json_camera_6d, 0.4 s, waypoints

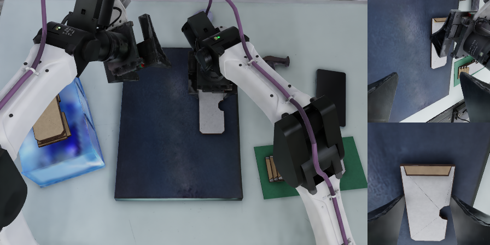R 69 -76 942, 3 10 100, 100 0 -3, 62. L -73 -118 813, 52 -8 85, 82 -23 -52, 84. Camera 880, 0 -39 -92
{"right": {"position": [0.069, -0.076, 0.942], "rotation": [-0.002, -0.995, 0.095, 1.000, -0.005, -0.025], "gripper": 0.062}, "left": {"position": [-0.073, -0.118, 0.813], "rotation": [-0.237, -0.970, 0.053, 0.823, -0.229, -0.520], "gripper": 0.084}}

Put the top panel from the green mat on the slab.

{"right": {"position": [0.069, -0.080, 0.942], "rotation": [0.003, -0.997, 0.078, 1.000, 0.001, -0.027], "gripper": 0.050}, "left": {"position": [-0.072, -0.118, 0.813], "rotation": [-0.238, -0.970, 0.053, 0.821, -0.230, -0.523], "gripper": 0.084}}
